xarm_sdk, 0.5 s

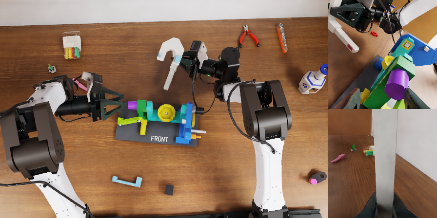R 532 -31 104, 37 93 -2, 93 -37 8, 12. L 369 147 127, 12 -98 -14, -85 -18 49, 44. Camera 33 35 906, 36 -2 -93, -4 -100 1
right.set_servo_cartesian([531.9, -31.4, 104.4, 100.8, -85.2, 147.5])
right.set_gripper_position(108)
left.set_servo_cartesian([368.7, 146.8, 126.6, 106.2, -59.3, -6.9])
left.set_gripper_position(402)

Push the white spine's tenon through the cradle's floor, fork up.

right.set_servo_cartesian([495.0, -12.6, 92.0, 74.7, -88.2, 185.9])
right.set_gripper_position(0)
left.set_servo_cartesian([368.7, 146.8, 126.6, 106.0, -59.3, -6.7])
